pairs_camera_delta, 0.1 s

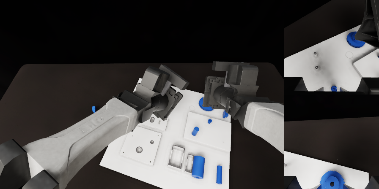R 251 22 613, 6 -22 97, 100 6 -5, 45. L 84 52 602, 56 -3 83, 67 60 -44, 32. Camera 559, -1 -59 -80

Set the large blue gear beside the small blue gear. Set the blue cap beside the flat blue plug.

R: position x=+0 y=+1 z=+12 rotation rx=+0.1 ry=+0.0 rz=-0.1 grip=-1 | L: position x=+5 y=+8 z=+9 rotation rx=-0.6 ry=-0.7 rz=-0.2 grip=-1
